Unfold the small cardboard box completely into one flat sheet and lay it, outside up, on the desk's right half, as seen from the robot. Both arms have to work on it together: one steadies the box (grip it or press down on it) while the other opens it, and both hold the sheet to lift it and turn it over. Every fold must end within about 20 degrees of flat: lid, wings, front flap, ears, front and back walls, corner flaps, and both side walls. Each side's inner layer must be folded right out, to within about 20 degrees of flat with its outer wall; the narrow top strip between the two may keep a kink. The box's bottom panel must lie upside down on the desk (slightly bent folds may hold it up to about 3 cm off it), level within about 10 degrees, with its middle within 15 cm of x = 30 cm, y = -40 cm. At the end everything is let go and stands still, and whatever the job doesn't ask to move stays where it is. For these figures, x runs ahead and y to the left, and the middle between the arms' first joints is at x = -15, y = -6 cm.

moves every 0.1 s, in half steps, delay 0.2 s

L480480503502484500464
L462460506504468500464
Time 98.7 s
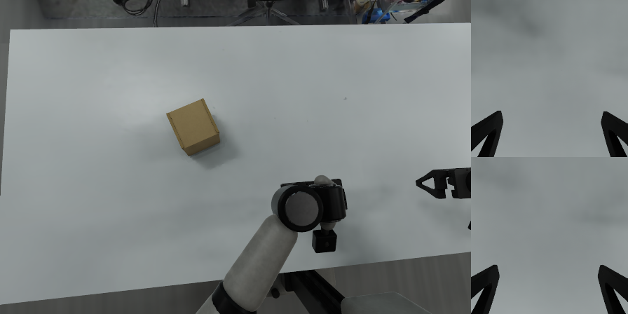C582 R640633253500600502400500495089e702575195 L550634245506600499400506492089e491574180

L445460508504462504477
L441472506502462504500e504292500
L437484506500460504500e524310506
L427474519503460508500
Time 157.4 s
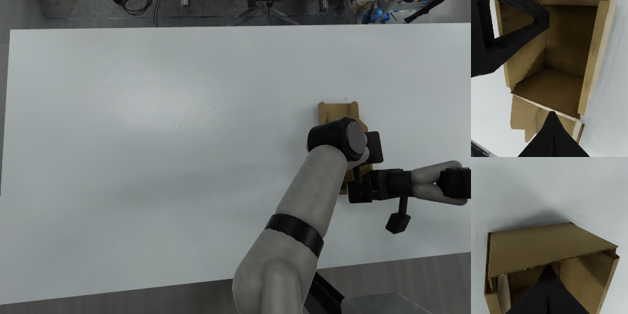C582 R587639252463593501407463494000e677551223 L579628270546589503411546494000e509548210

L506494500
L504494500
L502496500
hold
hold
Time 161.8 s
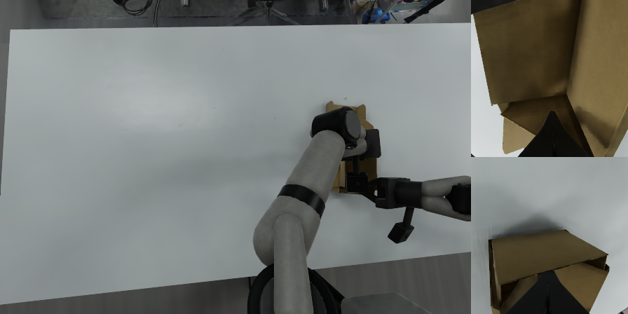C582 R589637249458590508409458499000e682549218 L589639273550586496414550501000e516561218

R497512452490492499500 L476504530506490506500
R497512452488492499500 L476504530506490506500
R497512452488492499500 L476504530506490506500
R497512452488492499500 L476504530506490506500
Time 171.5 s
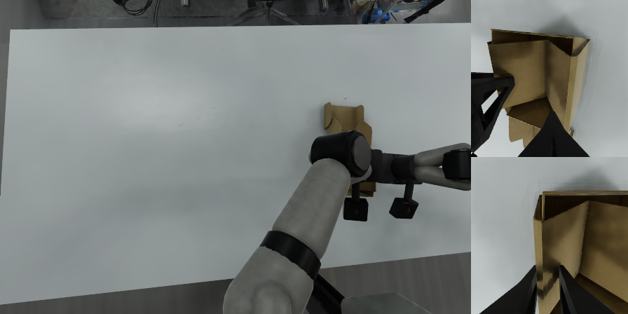C582 R598638260494600501400494507018e673546225 L577627261541591498409541505000e506547206

R502506494
R502506494
R500506494
R500506494
R502506494
R502506494
R502506494
R503504490498494500500 L502502496500498500500
R505504486498486500500 L503500492500496500500
R505504484498482500500 L503500490500494500500
R505504486498484500500 L504498494500492500500
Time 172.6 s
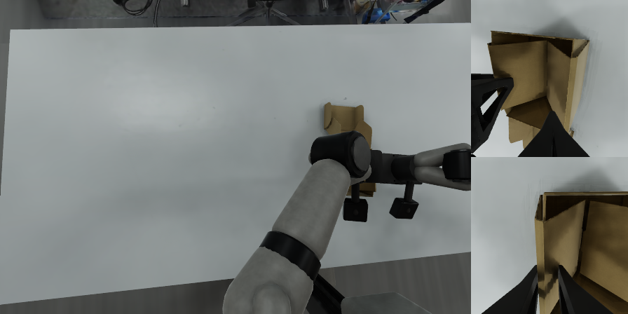C582 R599638260494600500400494503017e673546225 L576627259541591498409541504000e505547205

R507502488500486498500 L504498494502492500500
R507502492500490498500 L504500496502494500500
R504502494500494500500 L502498496500494500500
R502502496 L502498496500492500500
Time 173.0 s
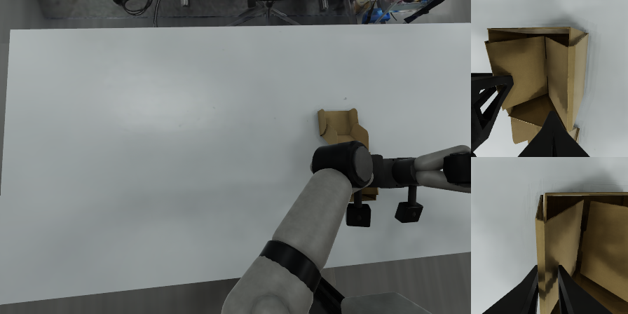C582 R599638258495600500400495495016e673545225 L577627258541591500409541501000e504546203

R504502496 L505498492500492498500
R504502496 L504500494502492498500
R504502496 L504500494500492500500
R504502498 L504498494500494500500
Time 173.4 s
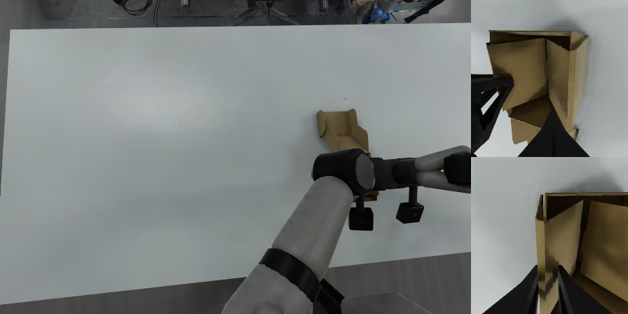C582 R599638258494600500400494494016e673545225 L577627256541591501409541497000e504545202

R504502498
R504502498
R504502498
L502500504
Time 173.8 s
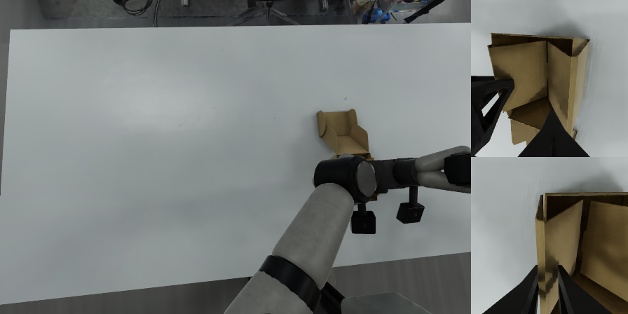C582 R599638258494600500400494494016e673545225 L578627255541591502409541495000e503545201

hold
hold
hold
L510520499
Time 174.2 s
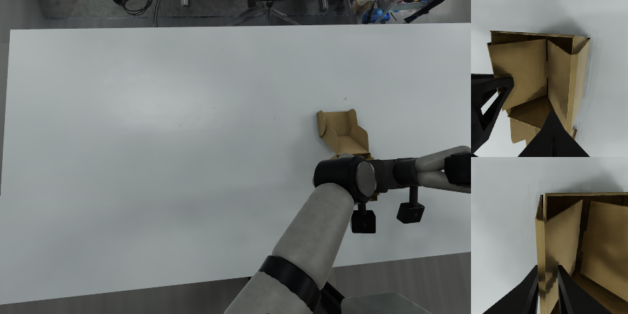C582 R599638258494600500400494493016e673545225 L578627256541591503409541495000e503545201

L520538497
L514548495
L504546494
L484528501
L476514500
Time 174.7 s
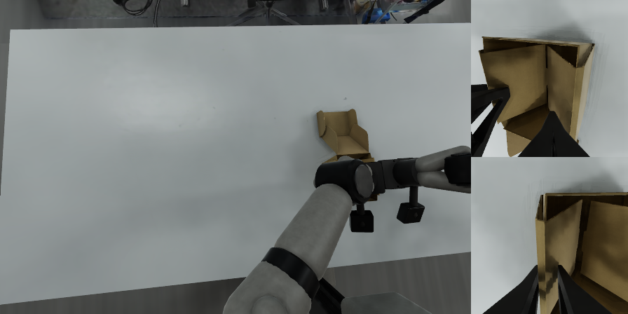C582 R599638258494600500400494493016e673545225 L579634255540592502408540495000e504548202

L474504498
L470504498
L474504498
L472506500
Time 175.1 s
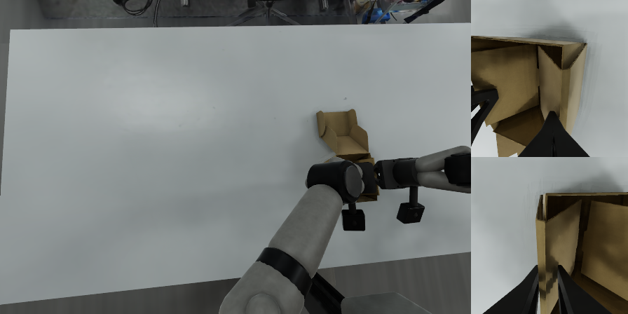C582 R599638258494600500400494493016e673545225 L577634255542591503409542495000e503549202

L470506502
L470508502
L468508502
L464508504
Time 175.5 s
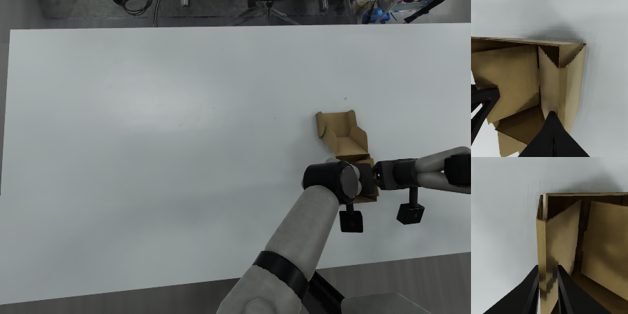C582 R599638257493600500400493493016e673545225 L577634254543590502410543495000e503548201

L464510504
L462510504502498506500
L460510503502498506500
L462512504500496506500
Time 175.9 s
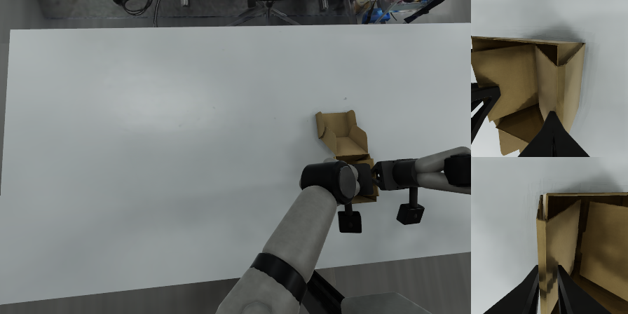C582 R599638257493600500400493493016e673545225 L576633254544590502411544496000e502548200

L466514504499498508500
L470514504499498508500
L470514504499498508500
L470514504499498508500
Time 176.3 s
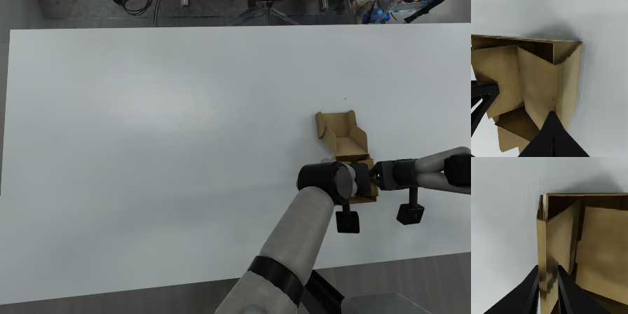C582 R599638257493600500400493493015e673545225 L575633254545589502411545495000e502548200

L470514504499498508500
L472514504499498508500
L472514504499498508500
L468514504499498508500
L464514504499498508500
L466514502499498508500
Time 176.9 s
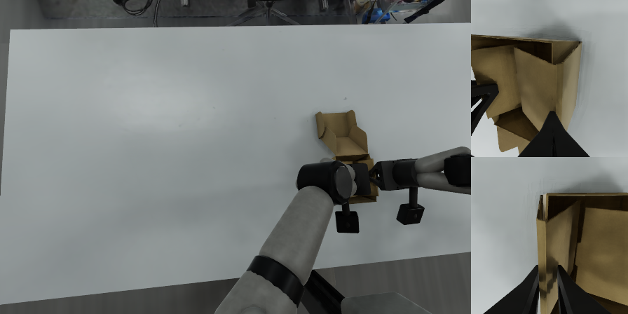C582 R599638257493600500400493493015e673545225 L574633254545589502411545496000e502547199

L468514502501496508500
L474514502502498506500
L478514501
L486512499
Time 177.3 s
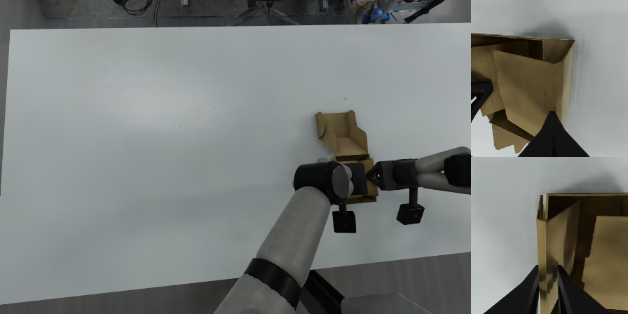C582 R599638257493600500400493493015e673545225 L572633255543590503410543495000e502547199

L488510499
L490508499
L492508499
L494506498
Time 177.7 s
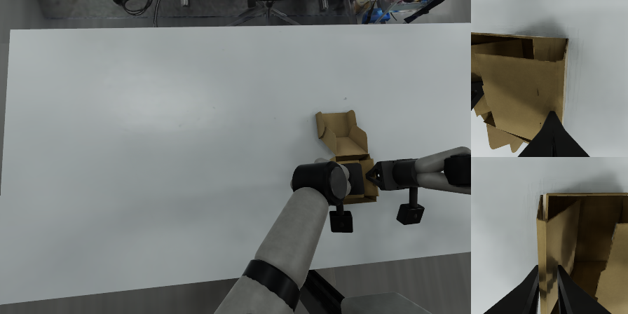C582 R599638257493600500400493493015e673545225 L571634255542591503409542495000e501547199

L496504498
L498504498
hold
hold
